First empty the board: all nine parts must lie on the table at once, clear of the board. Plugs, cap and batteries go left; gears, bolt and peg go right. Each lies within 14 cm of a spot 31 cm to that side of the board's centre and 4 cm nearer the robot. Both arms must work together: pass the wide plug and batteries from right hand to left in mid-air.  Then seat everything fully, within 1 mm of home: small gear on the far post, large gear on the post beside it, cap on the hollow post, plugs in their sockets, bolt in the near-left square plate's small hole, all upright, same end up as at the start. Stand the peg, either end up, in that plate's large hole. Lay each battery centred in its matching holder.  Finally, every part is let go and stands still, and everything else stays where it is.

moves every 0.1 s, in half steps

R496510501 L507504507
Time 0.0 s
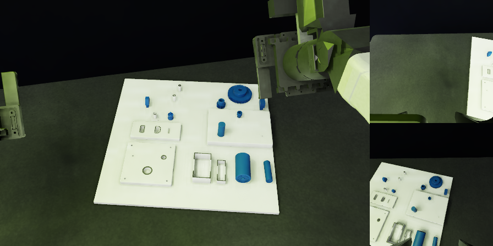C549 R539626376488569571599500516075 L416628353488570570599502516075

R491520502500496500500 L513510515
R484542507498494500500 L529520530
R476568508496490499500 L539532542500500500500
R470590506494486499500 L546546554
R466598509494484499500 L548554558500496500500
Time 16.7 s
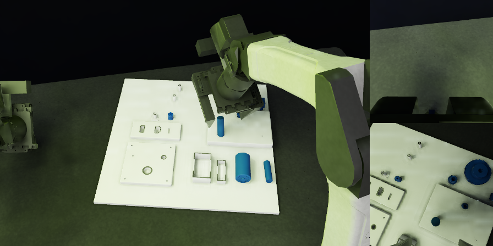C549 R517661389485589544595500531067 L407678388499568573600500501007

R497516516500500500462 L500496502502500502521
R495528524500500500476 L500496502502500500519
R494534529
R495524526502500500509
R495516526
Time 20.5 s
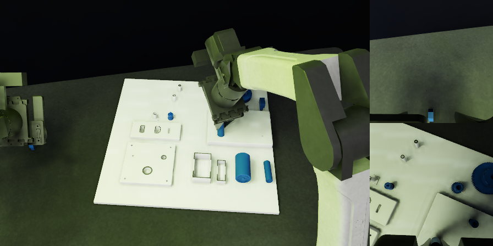C549 R516672394485588544595500531013 L407670387498565576600501501073

R500492500 L533432478492506498500
R500490500 L538446483490506498500
R500486500 L560468496490510498500
R500482500 L578486505490512500500
R500478500 L590500510488512500500
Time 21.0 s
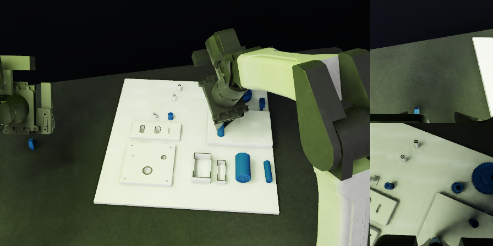C549 R516672394485588544595500531013 L417660386504566575600501494073

R500478500 L564504507490508500500
R500474500 L557504513490506500500
R500470500 L558510516489504502500
R500468502 L569512522489506502500
R500470502 L560520516489506502500
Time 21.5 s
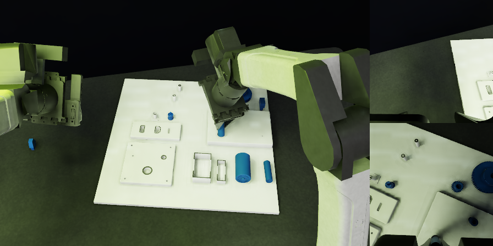C549 R516671394485589543595501531013 L432656389510567574599501485073

R497460504 L563528512485506501500
R497454505 L563532512485504503500
R497446505 L571528520485506503500
R496448507506500501490 L558526516487504504500
R505442505508502502490 L562524514487506504500
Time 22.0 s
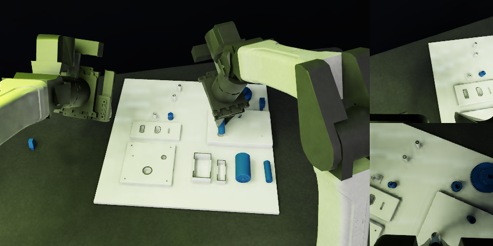C549 R516668394486590541595501532013 L447657392516569571597501476073

R512432502508504502490 L562526514487506504500
R520420502510506502490 L571528520487508504500
R515426507510504502490 L557530513487504504500
R534436505512510500490 L561532510485506503500
R553450500512514500490 L563532512485506505500
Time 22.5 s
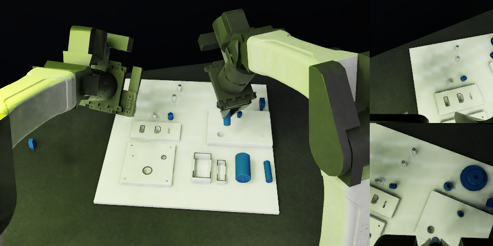C549 R519661394486589544596501528013 L460657396521571568595501470073

R575458494513520498490 L576530519487508506500
R562468494511516498490 L559530512487506504500
R564474498513518498490 L562540508487506504500
R569478501517520497490 L559548510485504505500
R580482497517522497490 L566554515487504506500
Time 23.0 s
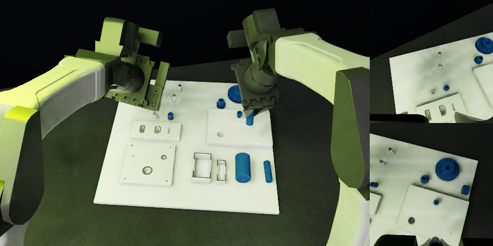C549 R533659391491588547599501517013 L473657400526572565593500463073

R593476502519526496490 L559562512487502506500
R594472508523526496490 L552566504489500506500
R590474510523524496490 L538564503489498504500
R588476507521524496490 L521556506491494504500
R590476508522524494490 L513546509493494505500
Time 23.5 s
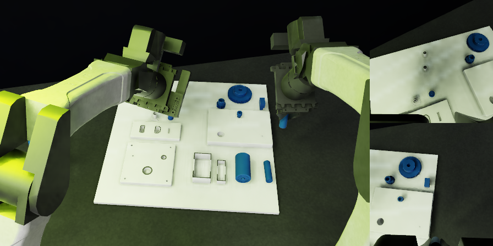C549 R551659390500584554600500499013 L483664401527575561592500460073

R588476507522522494490 L508536510497494504500
R591476506522522494490 L507530507497496504500
R593474506522522494490 L507528507
R590476508520522494490 L507528507
R589476505520520494490 L505528507
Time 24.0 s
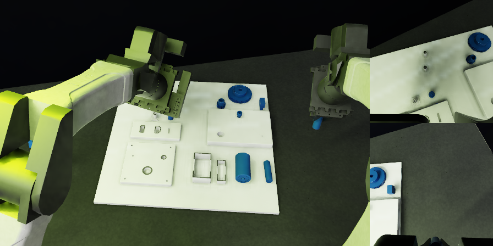C549 R570659389511580558598500481013 L483665401526575561592500461073

R589476505520520492490 L507528507
R587476503520520494490 L505524505
R587484505520520494490 L504516503
R585492505520520494490
R578498505520518494490 L499494504
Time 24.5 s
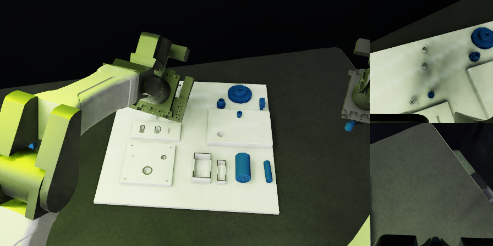C549 R587660387522576561594500465013 L484669401524576560593501462073

R560522508516512493490 L499494504
R538538512513506494490 L500494502
R524550513509502496490
R516548511505502497490
R514536513507500495490
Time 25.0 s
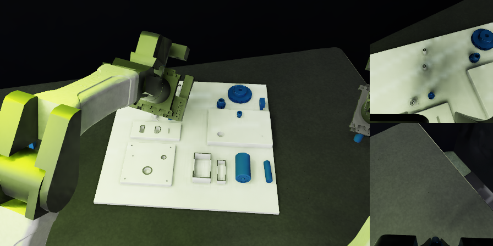C549 R593669386526574562592501460013 L484669401524576560593501462073

R513524515507500493490
R509518514507500493490
R508518512505500495490
R508518510
R507518507
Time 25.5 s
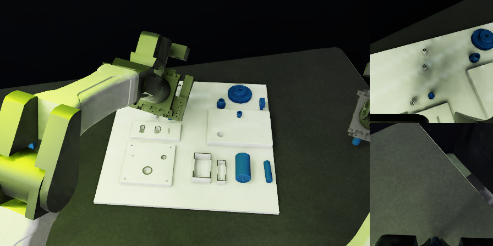C549 R594672388527572564592501460013 L484669401524576560593501462073

R505520505
R505520503
R505516503
R505508503
R505504503
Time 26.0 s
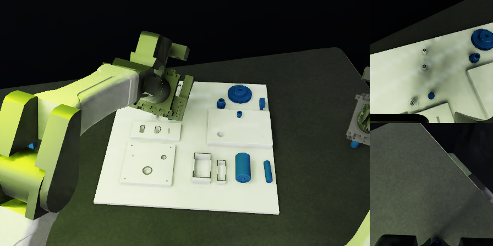C549 R594675388527572564592501460013 L484669401524576560593501462073

R505502503
R504504503
R504504501
R504504501
R502504498
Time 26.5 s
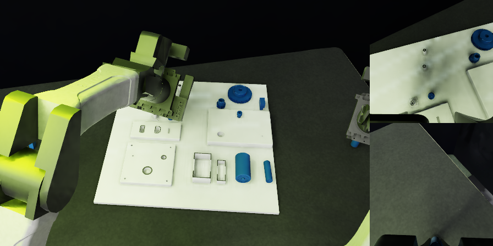C549 R594675388527571565592501461013 L484669401524576560593501462073

hold
hold
hold
hold
R500500500500500500521 L504504509500500500460
R500500500500500500521 L506510520500500500460
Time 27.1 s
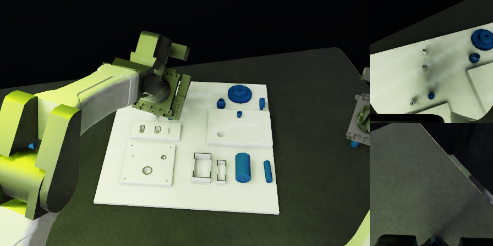C549 R594675388527571565592501461024 L484668402524576561593501462050

R499490496500500500520 L512518531500500500473
R497478493 L513536535498500502495
R494456487 L509562524493500503511
R490432480 L504576511489500504500
R475408481502496500500 L500572502489500504500
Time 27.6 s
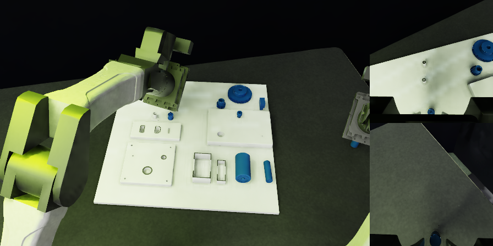C549 R593672386527572564592501461034 L486670408525574563593501462032

R462394486504490499500 L501558504491500502500
R461408490504490501500 L503540505
R437432500502482500500 L503532507
R417456506500476502500 L503530505
R402468511498470502500 L501532504
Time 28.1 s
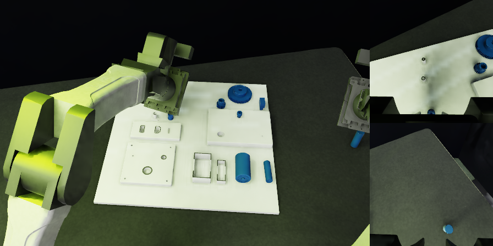C549 R584661386522571568595501469034 L486673408525575562593501462032

R401470517500468500500 L502534502
R404468520504468501500 L502534502
R406464524506468501500 L500534500
R433464517508478502500 L500534500
R433462519508478502500 L500532500
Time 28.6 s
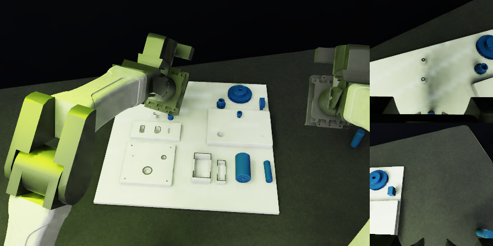C549 R568662388509572569599500487034 L487674409525575562593501462032

R426462522508476502500 L500528498
R409462529508470502500 L500518498
R428464524508476502500
R430470523506476501500 L500496502
R426480522504476501500 L500494502
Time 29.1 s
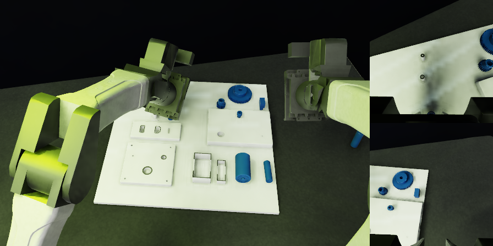C549 R555659392499570571600500502034 L487678409524576560593501462032

R409482527504470501500
R426484524504476503500
R432492523504480503500
R438496524505484503500
R433498528505484503500
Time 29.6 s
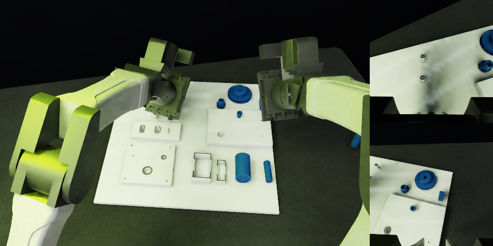C549 R542662394489571569599500515034 L487678409524576561593501462032

R435496528507484504500
R451494529509490504500
R464492528509496504500
R471492525509498504500
R471494521507498504500
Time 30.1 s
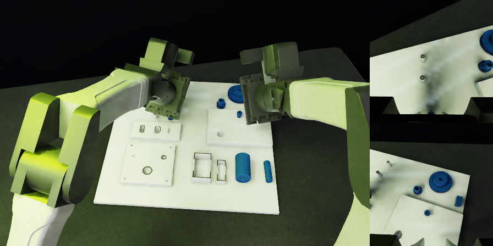C549 R535665396485571569598500522034 L487678409524576561593501462032

R476494520507500504500
R477498516505500503500
R481494513
R482496511
R482500511
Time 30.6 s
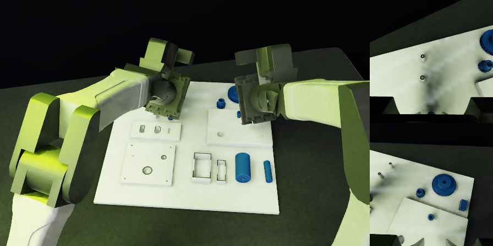C549 R533667397484570570597499522034 L487678409524576561593501462032

R482500509
R484498507
R489494504
R489492504
R489494504
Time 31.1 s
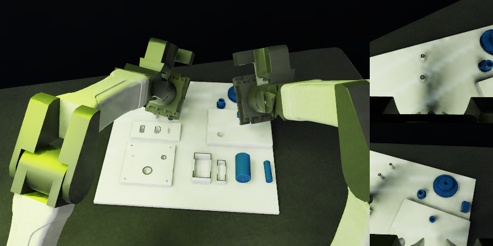C549 R532667398484569570598499522034 L487678409524576560593501462032

R489494502
R491494502
R495494503
R497494504
R499494504
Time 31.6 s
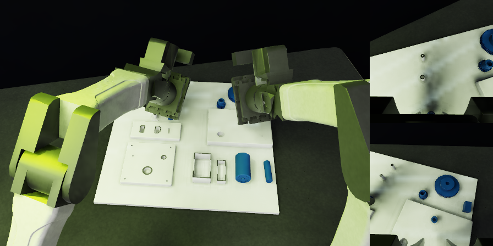C549 R531667398484569570598501522034 L487678409524576560593501462032

R499494504
R499494504
R499494504
R499494504
R499494504
R500498502
hold
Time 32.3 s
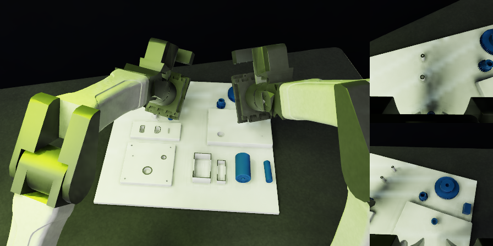C549 R531667399484568571598501522034 L487678409524576560593501462032

hold
hold
R496504509 L500500500500500500468
R494508519 L500500500500500500468
R491514533 L500500500500500500481
R491520537 L500500500500500500490
